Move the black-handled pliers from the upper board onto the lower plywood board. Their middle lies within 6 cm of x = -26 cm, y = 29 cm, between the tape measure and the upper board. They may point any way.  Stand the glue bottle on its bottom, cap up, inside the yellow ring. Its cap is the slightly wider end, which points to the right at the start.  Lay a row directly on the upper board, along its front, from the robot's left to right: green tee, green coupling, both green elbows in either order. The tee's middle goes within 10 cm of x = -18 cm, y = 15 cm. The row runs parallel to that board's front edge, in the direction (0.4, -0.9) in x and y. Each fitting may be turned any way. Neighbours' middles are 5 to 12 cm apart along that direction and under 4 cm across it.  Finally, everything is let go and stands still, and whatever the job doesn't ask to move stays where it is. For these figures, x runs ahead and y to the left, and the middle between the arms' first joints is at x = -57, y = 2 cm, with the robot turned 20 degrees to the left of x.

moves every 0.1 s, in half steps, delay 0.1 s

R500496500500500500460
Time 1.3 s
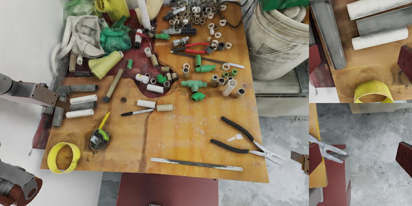C568 R591630251502596529599501486084e598617176 L388625298502600504599499484084e371604239

R497498494498500500460 L504498499
R497502496498500500469 L504498499
R499504496498500502484
R499504494498500502493
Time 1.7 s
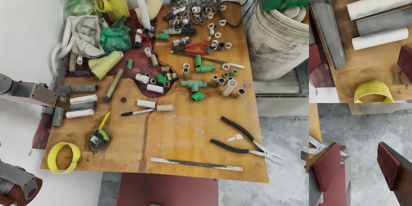C568 R591629252503596529599501486036e598617176 L388625298502600504599499484084e371604239

R497506494 L504500499
R497506494
R499504496
hold
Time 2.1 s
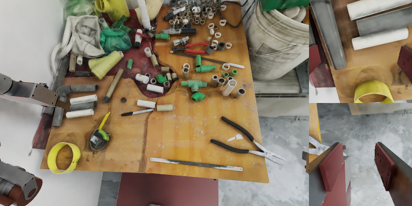C568 R591629251503596529599501486034e598617177 L388625298502600504599499484084e371604239

R491504505496492501500e499498508
R469514524492476501500e494494533
R443522544486458504500e486488556
R425526555480442505500e481480581
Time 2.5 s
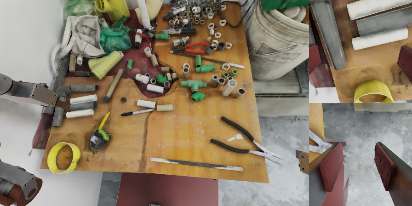C568 R585632256497597522600502503034e597615183 L388625298502600504599499484084e371604239

R415526560476432503500e477470594
R417520560478430501500e475462600
R426514550480432501500e478458592
R443510540482440500500e481458579
